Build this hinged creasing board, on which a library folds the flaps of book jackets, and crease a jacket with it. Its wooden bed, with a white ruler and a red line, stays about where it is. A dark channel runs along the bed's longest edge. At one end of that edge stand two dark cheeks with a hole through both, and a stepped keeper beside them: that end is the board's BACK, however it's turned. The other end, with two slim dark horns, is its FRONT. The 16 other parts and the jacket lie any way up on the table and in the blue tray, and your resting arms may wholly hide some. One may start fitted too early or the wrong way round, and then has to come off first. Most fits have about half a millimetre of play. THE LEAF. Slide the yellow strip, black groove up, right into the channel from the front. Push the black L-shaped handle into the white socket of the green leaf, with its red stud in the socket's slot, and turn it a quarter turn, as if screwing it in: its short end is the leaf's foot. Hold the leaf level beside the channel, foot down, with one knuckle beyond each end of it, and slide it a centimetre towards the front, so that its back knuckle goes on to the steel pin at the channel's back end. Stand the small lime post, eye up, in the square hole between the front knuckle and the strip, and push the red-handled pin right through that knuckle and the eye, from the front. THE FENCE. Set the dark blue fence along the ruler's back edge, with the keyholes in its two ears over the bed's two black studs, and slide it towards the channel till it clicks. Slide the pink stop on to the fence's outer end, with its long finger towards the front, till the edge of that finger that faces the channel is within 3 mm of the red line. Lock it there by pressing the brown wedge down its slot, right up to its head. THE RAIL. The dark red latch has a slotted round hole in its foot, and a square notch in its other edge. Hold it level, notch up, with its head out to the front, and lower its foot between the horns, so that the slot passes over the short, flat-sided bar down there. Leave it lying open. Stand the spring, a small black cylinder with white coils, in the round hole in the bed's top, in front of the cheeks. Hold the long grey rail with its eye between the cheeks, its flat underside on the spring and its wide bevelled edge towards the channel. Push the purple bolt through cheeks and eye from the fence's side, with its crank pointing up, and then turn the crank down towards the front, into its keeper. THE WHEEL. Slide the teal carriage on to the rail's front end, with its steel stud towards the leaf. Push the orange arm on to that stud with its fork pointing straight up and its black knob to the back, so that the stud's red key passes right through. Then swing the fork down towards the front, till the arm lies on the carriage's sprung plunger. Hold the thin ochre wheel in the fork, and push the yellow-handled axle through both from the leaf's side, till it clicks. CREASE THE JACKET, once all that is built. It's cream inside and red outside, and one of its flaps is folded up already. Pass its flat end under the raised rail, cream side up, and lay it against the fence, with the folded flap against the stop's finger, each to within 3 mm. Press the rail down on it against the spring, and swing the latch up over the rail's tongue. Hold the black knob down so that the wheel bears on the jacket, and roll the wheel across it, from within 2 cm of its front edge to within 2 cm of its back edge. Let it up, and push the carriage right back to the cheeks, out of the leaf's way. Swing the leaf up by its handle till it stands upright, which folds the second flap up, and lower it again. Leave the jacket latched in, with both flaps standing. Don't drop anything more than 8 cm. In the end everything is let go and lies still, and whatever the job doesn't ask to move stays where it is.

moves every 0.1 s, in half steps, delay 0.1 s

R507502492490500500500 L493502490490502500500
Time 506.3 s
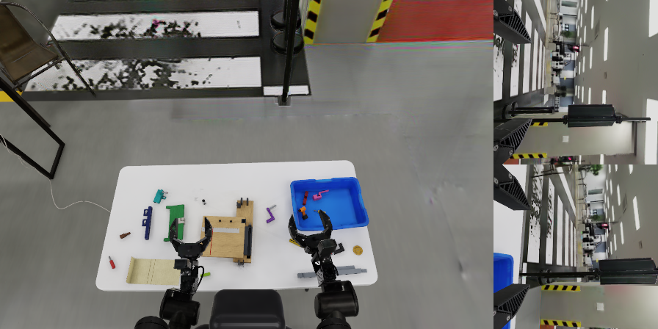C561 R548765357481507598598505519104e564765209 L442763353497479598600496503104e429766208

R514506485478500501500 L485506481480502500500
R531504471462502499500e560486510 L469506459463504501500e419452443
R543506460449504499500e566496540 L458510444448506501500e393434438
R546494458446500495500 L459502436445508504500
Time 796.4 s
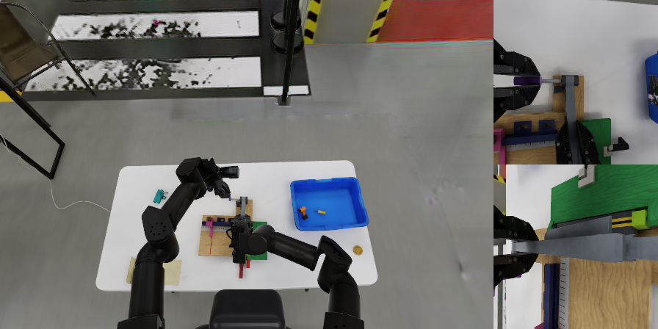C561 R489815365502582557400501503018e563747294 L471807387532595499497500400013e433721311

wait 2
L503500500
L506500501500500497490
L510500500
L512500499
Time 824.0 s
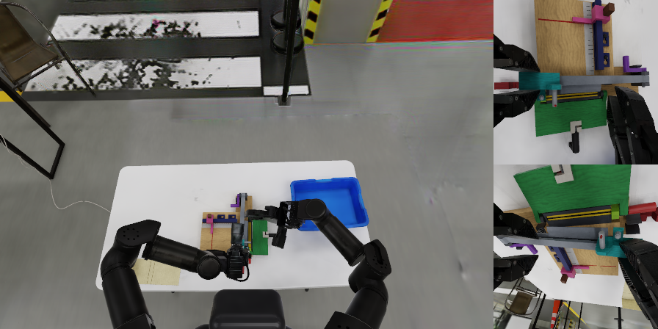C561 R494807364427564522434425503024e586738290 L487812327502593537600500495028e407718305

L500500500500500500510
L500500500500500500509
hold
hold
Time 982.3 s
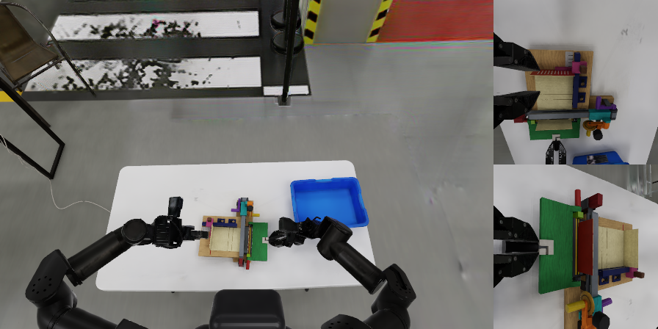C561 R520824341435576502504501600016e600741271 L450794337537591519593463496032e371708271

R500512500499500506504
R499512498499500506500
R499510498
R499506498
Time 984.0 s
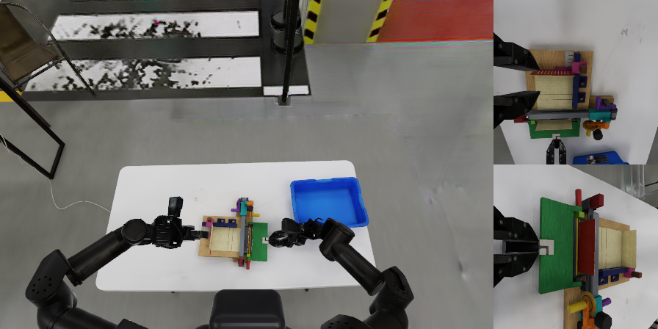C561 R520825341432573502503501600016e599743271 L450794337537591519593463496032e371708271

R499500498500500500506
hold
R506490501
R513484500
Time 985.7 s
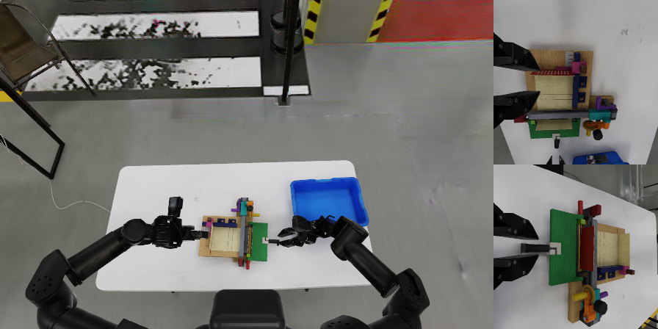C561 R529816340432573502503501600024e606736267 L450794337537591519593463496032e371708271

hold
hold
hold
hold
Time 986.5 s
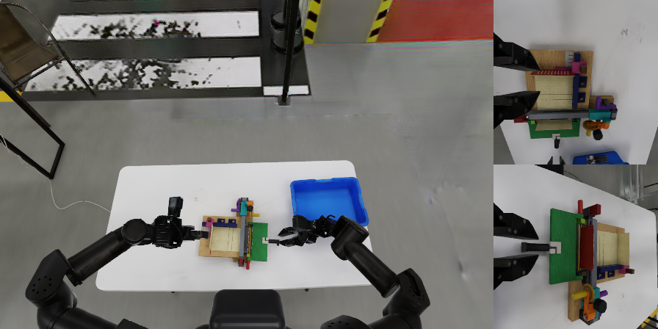C561 R529816340432573502503501600024e606736267 L450794337537591519593463496032e371708271

hold
hold
hold
hold
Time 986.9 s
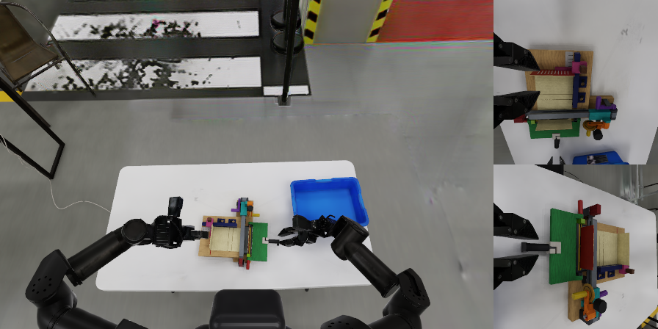C561 R529816340432573502503501600024e606736267 L450794337537591519593463496032e371708271

done
